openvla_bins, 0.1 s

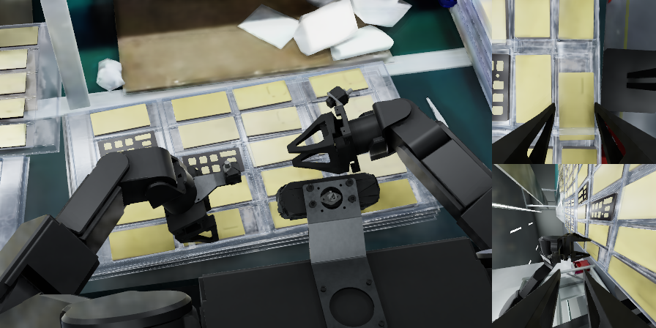R 82 -15 1343, -95 28 10, 25 57 78, 35. L -62 96 1381, 43 48 76, 23 76 -61, 60. Camera 1170, 0 -62 -78

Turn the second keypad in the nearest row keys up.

128 128 128 128 128 128 92 127 126 130 128 128 128 152
